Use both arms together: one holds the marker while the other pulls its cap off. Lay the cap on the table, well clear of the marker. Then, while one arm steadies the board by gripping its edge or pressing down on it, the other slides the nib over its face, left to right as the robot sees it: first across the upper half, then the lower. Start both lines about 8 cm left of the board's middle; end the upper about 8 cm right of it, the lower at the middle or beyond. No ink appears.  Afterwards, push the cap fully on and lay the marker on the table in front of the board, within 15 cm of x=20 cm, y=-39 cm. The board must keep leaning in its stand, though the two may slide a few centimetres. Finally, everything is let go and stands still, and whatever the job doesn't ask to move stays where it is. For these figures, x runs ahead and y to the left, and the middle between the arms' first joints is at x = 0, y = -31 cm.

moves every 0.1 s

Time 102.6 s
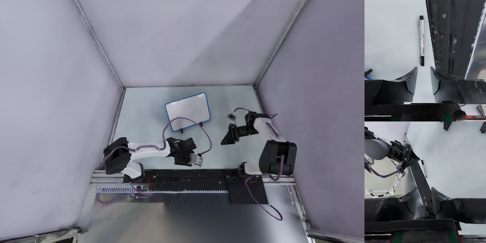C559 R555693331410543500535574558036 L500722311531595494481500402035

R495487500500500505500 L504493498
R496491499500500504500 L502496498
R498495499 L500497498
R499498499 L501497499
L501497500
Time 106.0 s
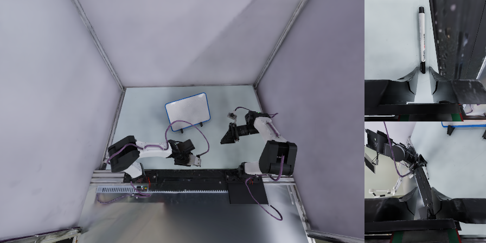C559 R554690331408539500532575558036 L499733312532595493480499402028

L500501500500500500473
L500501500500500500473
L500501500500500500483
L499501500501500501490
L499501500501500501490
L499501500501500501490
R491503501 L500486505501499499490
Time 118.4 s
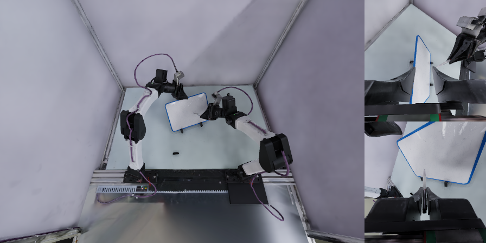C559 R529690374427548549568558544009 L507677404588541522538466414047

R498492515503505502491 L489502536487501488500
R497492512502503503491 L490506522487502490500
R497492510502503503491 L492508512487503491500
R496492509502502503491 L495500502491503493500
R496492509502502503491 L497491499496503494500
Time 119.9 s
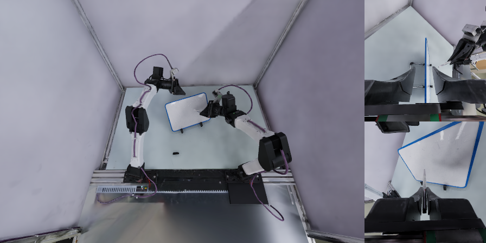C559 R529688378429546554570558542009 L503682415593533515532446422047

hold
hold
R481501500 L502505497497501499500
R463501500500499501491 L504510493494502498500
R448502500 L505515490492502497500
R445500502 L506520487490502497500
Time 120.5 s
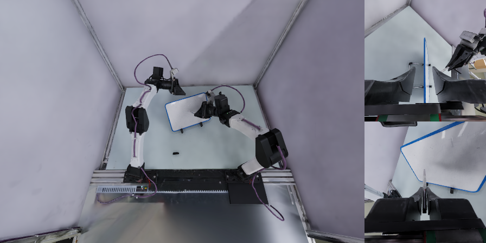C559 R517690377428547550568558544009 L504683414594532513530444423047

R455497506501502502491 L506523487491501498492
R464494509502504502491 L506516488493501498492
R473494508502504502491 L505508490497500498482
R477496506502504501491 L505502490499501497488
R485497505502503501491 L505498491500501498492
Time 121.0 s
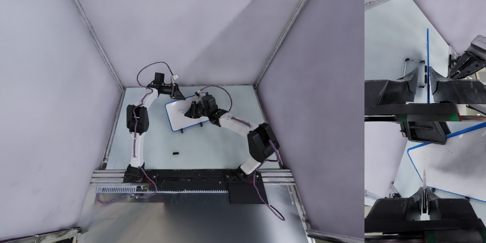C559 R504690378428547551568558543009 L504691410595531509529435430029

R492497504502503501491 L505492493
R498497504 L504489495503500499500
R499496503 L504489495503500499500
R499496502 L504489495503500500500
R499497502 L504489495503500500500
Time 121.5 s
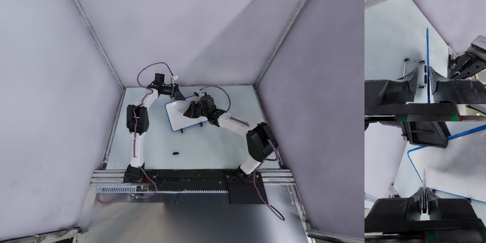C559 R503690379429547552569558542009 L504692410595531509528435430029

R499497501 L503490495503500500500
R499498500 L502491497
L501493499
L500498502
L499503502
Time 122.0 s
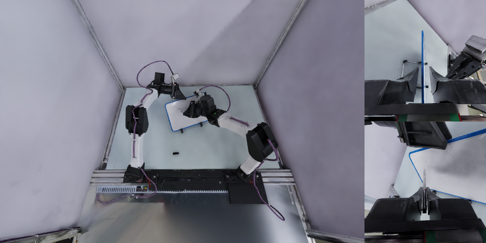C559 R503689379429545553569558543009 L505688409595529509527437427029

L499505502
L499505501
L499504501
L499504500
L500504500
L499503500
L500503500
L500503500
L500503500
L500503500
L500503500
L500503500
L500503500
L500503500
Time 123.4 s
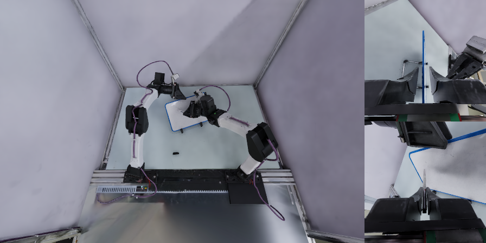C559 R503689379429545554569558543009 L505688409595530510528437427029

L500503500499500500471
L500503500499500500471
L500503500499500500482
L500502500
L500502500499500500495
L500502500499500500495
R498503504 L500502500
R497506508 L500503500
R495510513499500501491 L500503500
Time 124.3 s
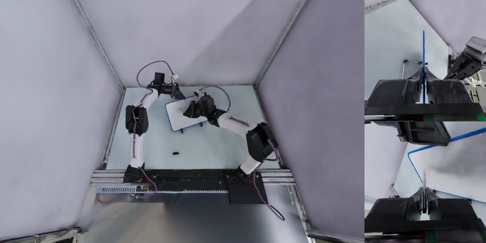C559 R503689379429545553569558543009 L505688409595530510528437428005

R493513517 L500503500
R493514518 L500503500
R495508518 L500503500
R506497520502499503491 L500503500
R518493523503500503491 L500503500
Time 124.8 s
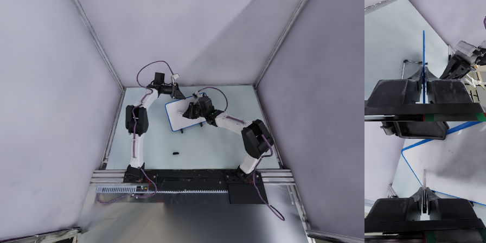C559 R502695381428548551569559541009 L505688409595530510528437428005

R529494526502500502491 L500503500
R536495526 L500503500
R540497525503500500491 L500503500
R544498525503501499491 L500503499
R546500523503501498491 L499503499
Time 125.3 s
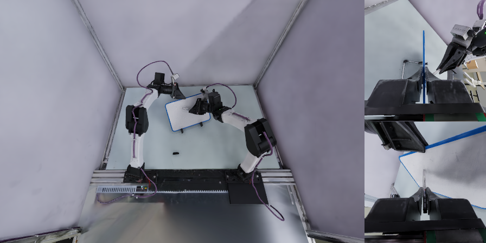C559 R513693387425544550565563542009 L505688409595530510528437428005

R548501522503502497491 L500503499
R549502521503502496491 L500502499
R549503520502502496491 L499502499
R549503519502501496491 L500502499
R548503519502501496491 L500502499
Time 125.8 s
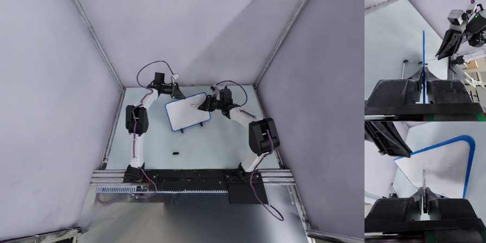C559 R528693393425543551565563542009 L505688409595530511528437428006

R542502518502501496491 L500502499
R535500517502501496491 L500502499
R524500513502500497491 L500502499
R517501510501499497491 L499502499
R513497500 L500502499
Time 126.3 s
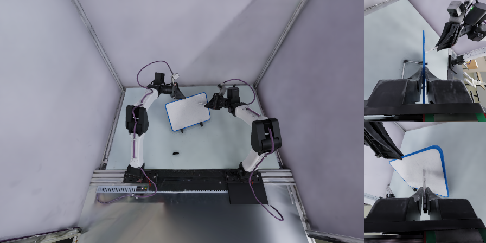C559 R538693396428544554568561541009 L505688409595530510528437428006

R512491492 L500502499
R500494480 L499502499
R488495469 L499502499
R469505458
R453513456
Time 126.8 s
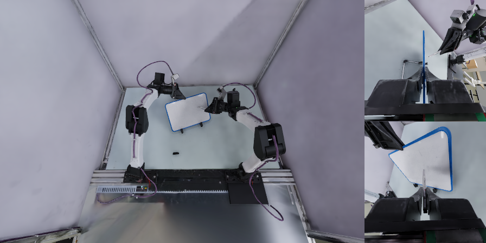C559 R535695386428547551568560541009 L505688409595529510527437427006

R445518458
R446518463503503501491
R450515470504505502491
R451510474505506503491
R459506486505507504491
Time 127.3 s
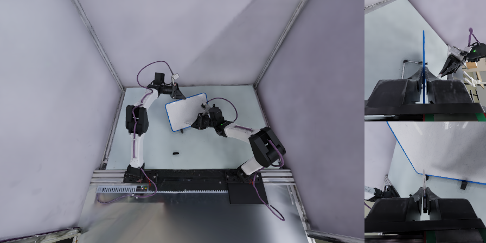C559 R513706365426549546567559544009 L505688409595529510527437428006

R467505496505507504491
R480506511504507503491
R488512518502506501491
R494517521500505500491
R493513521501503501491
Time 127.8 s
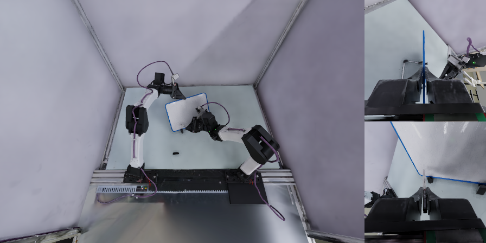C559 R506709364427547550568559543009 L505688409595529510527437428006

R495506522502502502491
R497500523503502502491
R509494525503502503491
R521492527503502503491
R531493527503501502491
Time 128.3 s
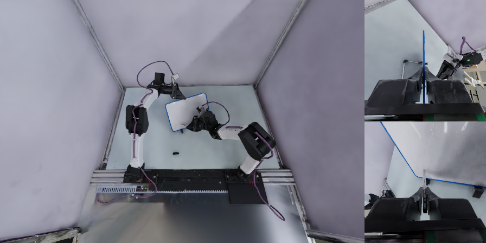C559 R507713367427547550568561541009 L505688409595529510527437427006

R537495526504501501491
R542496526504502499491
R546498525505502498491
R547500524504502497491
R546503521503502496491
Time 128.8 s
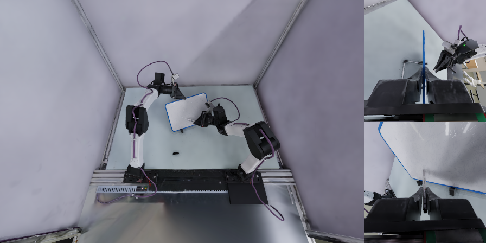C559 R521710375425543550565563542009 L505688409595529510527437427006

R541505517502502496491
R537506514502502495491
R527506511501502495491
R519506508501502495491
R513506506501502496491
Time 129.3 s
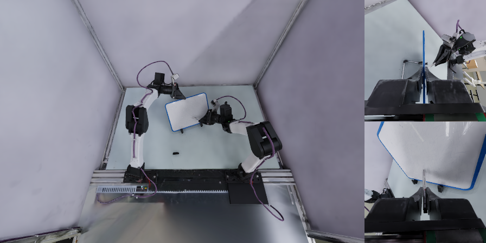C559 R529710378425542550565563544009 L505688409595529510527437427006

R512505506501502496491
R512505506500503496491
R511505506500503496491
R510505506500503496491
R508504506500503497491
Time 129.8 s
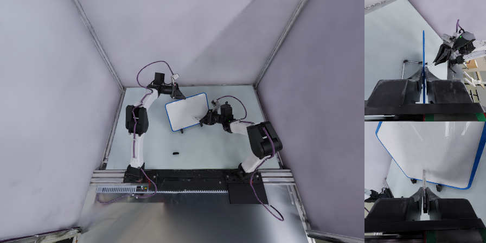C559 R530710378425543550565562544009 L505688409595529510527437427006

R507504506500503497491
R505503506500503498491
R504503505500503498491
R504502505500503498491
R503502505500503498491
